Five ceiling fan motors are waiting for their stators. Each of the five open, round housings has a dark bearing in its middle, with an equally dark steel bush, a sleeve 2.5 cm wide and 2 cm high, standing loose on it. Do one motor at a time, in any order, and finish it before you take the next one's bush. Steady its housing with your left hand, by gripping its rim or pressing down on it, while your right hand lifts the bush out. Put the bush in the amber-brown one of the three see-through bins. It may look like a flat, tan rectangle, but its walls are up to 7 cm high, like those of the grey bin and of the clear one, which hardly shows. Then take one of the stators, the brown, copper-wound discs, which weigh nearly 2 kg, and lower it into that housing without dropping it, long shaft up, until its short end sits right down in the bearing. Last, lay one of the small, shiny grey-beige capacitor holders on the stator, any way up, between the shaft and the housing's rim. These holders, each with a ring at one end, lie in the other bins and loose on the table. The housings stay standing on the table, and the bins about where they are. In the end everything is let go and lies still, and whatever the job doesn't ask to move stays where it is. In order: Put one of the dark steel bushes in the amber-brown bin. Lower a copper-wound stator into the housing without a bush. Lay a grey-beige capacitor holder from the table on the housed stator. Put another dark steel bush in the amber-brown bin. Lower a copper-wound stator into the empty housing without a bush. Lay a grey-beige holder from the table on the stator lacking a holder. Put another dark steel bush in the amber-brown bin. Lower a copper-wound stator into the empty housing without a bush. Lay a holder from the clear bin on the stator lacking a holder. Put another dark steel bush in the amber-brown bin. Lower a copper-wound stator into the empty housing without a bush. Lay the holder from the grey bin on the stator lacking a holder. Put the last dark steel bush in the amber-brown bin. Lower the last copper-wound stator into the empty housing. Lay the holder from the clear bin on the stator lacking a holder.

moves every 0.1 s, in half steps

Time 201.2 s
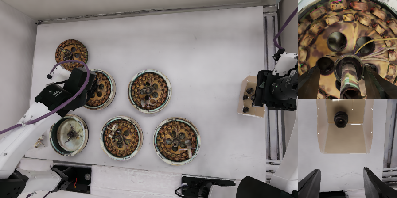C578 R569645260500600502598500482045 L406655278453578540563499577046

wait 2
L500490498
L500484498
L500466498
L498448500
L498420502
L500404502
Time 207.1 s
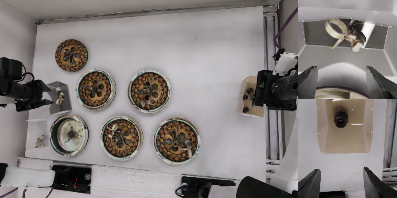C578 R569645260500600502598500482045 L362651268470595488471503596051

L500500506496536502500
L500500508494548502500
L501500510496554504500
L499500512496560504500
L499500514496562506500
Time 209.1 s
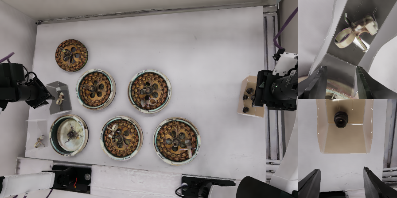C578 R569645260500600502598500482045 L360652267467593516580519557030

L504494534511564509500
L508494536510566507500
L510494535510566507500
L510494535512566507500
L512494537512566507500
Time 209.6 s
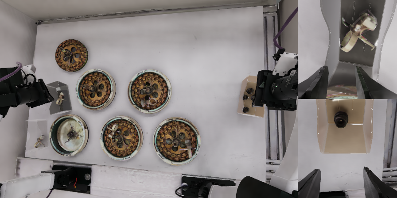C578 R569645260500600502598500482045 L360652268471592525593521530028

L512492537514566507500
L512492539514566507500
L512492539514566505500
L510492539514566505500
L512492539516566505500
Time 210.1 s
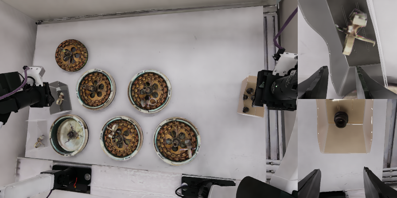C578 R569645260500600502598500482045 L362652269482592535597522493028

L510492537516564505500
L508492538518564505500
L506490540518562505500
L506490540518556503500
L506490538518550503500
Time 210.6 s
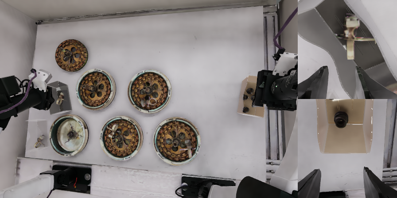C578 R569645260500600502598500482045 L362652269492591541591524465028

L506490538516536501500
L506492534516526501500
L506490534514518499500
L506490532514512499500
L506490530514508499500
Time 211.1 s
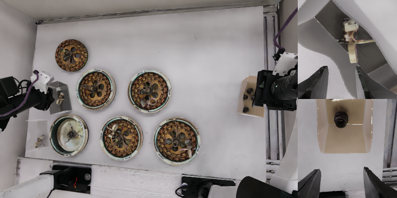C578 R569645260500600502598500482045 L363652271497590543585525453028

L504490530514506499500
L504492528512506499500
L503494520510504499500
L501498512
L500500504
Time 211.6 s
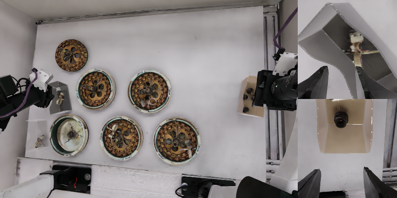C578 R569645260500600502598500482045 L363651274499587549584527452028

hold
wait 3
L498506496
L496512496
L492530494498494500500
L490542493500488500500
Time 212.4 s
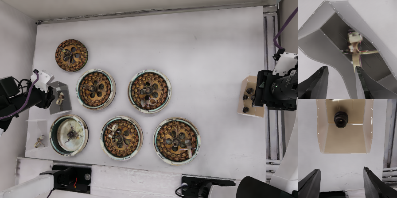C578 R569645260500600502598500482045 L363653273499587548584527453028

L489552491500488500500
L489552491500486500500
L490542495502488502500
L490528501504488502500
L490524503504490502500
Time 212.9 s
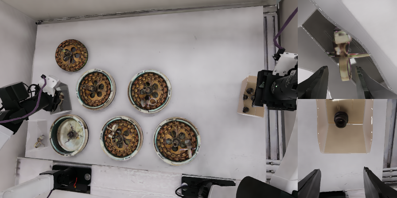C578 R569645260500600502598500482045 L363662270499588548585526455028

L490520503502492502500
L490520501502492502500
L490522499500492502500
L492520496500494502500
L490520497500494502500
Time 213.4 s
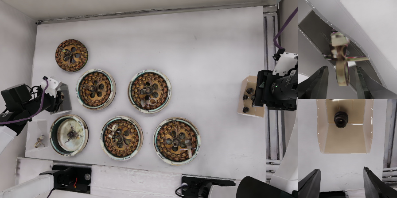C578 R569645260500600502598500482045 L362665270498587549586526456028

L490520499500494502500
L492516498498494502500
L492510500498494502500
L494508502498494502500
L494508500
L494508500
L494508500498494502500
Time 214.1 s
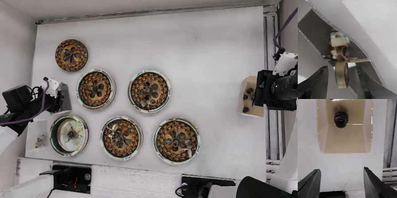C578 R569645260500600502598500482045 L362666269498587550586527457028

L494508500498496502472
L496506500496496502472
L498506498496498500483
L500508498496500500491
L500506498496500500491
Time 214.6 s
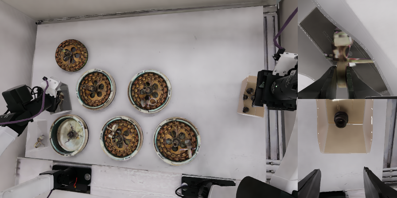C578 R569645260500600502598500482045 L361666270496586550587528459010

L500506498496500500491
L500506498
L500506496
L502506496
L502506496
L502506494
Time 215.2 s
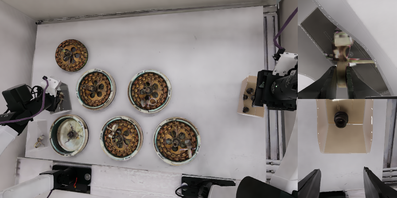C578 R569645260500600502598500482045 L361666270496587550587528459010

L502506494
L504506494
L502506494
L502506494
L504498494
L504492492
L506474492
L509456489
L511432489498504498491
L514406495
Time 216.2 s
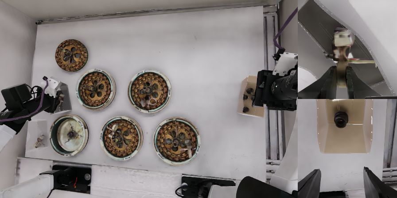C578 R569645260500600502598500482045 L361664268496590544587525457010

L514388501508504500491
L516378503514504501491
L535388490514506501491
L551404475512504501491
L566422464510504499491
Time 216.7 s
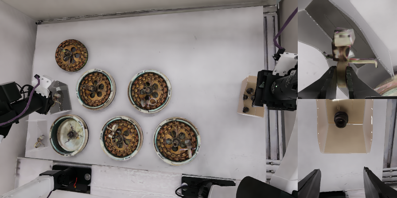C578 R569645260500600502598500482045 L366651266497590544586525455010

L572430460512502499491
L576440464514502499491
L578450465514502499491
L580464469512502499491
L578476471508502500491
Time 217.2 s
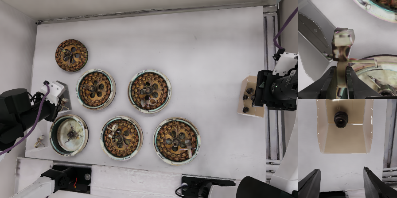C578 R569645260500600502598500482045 L381645261499589546583526451010

L577480484508502500491
L578480494510502499491
L579482509510500499491
L579484523510498497491
L579484542512494497491
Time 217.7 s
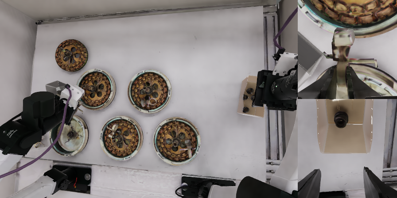C578 R569645260500600502598500482045 L398647259500590544579527445010

L577480550514492495491
L573482554516496495491
L567484554518498495491
L549482543518500493491
L536488538518500493491
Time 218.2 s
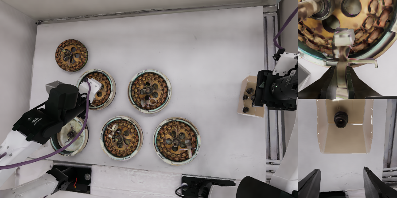C578 R569645260500600502598500482045 L409651264499590543579527445010

L528490534520500493491
L526492533520500493491
L522498527518500493491
L515502519514500493491
L511506513512500495491
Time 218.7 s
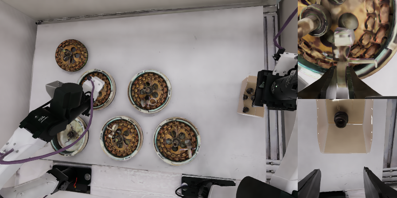C578 R569645260500600502598500482045 L411654266500589546579528445010

L509506512512500495491
L509500512512500495491
L509498512512500495491
L511496513512500495491
L509494514512500495491
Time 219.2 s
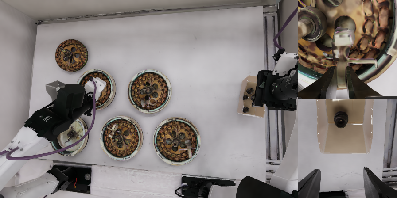C578 R569645260500600502598500482045 L411657266500589546579528446010

L509492512510500495491
L509490512510500495491
L509492512510500495491
L509490512510500495520
L509488512510500495520
L509488512510500495518
L506488506508500498500
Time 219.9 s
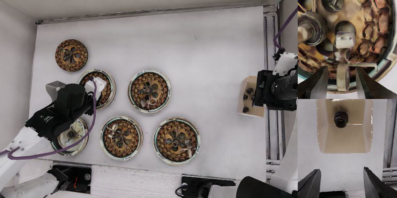C578 R569645260500600502598500482045 L412657267501588548579528446028

L504488504506500498500
L502488502
L502488500
L502488500
L502488500
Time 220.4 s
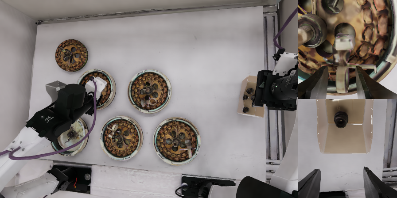C578 R569645260500600502598500482045 L412657268501587548579528446028

L500488500
L500488502
L500488502
L500490502
L500494500
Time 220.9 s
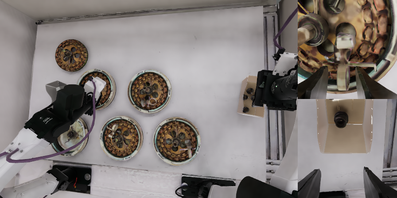C578 R569645260500600502598500482045 L412656268502587550580529447028

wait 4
R490502501500498500500 L500494500
R480502499500496500500 L500488500
R464502498500490500500 L500468500
R450500497500486498500 L500450500
R428494500504480498500 L492434496
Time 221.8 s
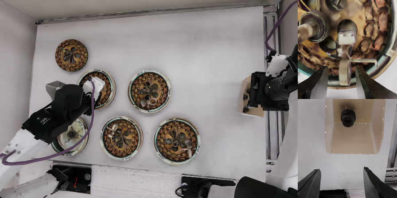C578 R566647259499600499599501485045 L412654267502587549580529447028

R416488503510476495500 L484428493498498498500
R410486503514474495500 L459444476490498497500
R410488503516474497500 L440460463480500495500
R410492505516474497500 L423482452472500494500
R410494505516474497500 L417494449467502492500
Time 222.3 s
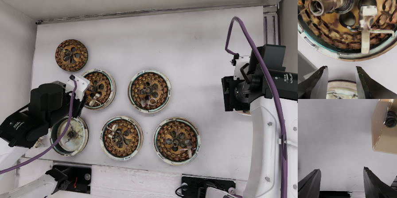C578 R549646259501600503600499504045 L405644265502588547582525449028

R410496505516474499500 L425502444465506490500
R408496503518472499500 L428510440463508490500
R410496503518474501500 L430518436463508488510
R408496503518474501500 L430524432461508488510
R408496505518474501500 L430526430461508486511
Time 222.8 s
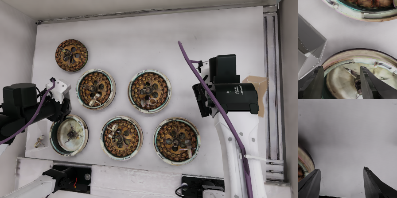C578 R531646258500600509597498525045 L389644258504594534585514450038

R406498503518472503500 L432528428461506484500
R408498501516472503500 L434528430461506482500
R408496501516472503500 L436528428461504482500
R408496501516474505500 L438528429463502480500
R406496499516474505500 L440530429461502480500
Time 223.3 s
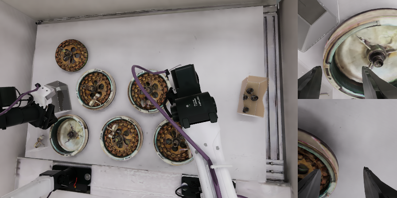C578 R511646257496599516588496547045 L371647248508598518589501454042

R408498497516474507500 L442534431461500478500
R406496497516474507500 L446536431461498476500
R406496497517474509500 L458532440469496478500
R406496497517474509500 L467524448477494479500
R406496495517476509500 L486518461483494483500
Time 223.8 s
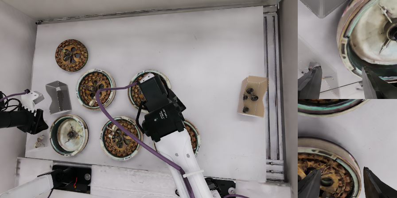C578 R495646256490597521579495562045 L358650241512599507592492462042

R404496496517476509500 L496518466485496483500
R403498494515478511500 L508516471485500483500
R401500494515478511500 L513514475487502483500
R402502496513478511500 L517514477487502485500
R400502498513478511500 L517514479487504485500
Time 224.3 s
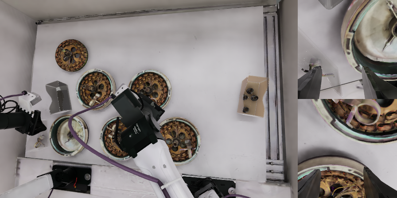C578 R478645252481595525566493574045 L355651239512599507593491465042

R398504498511480511500 L517514479487502485500
R394500500513480511500 L517512479487502485500
R388494502515482515500 L515512481487502487500
R386490503515482517500 L511510485489502489500
R386492501515482517500 L508506492494502494500
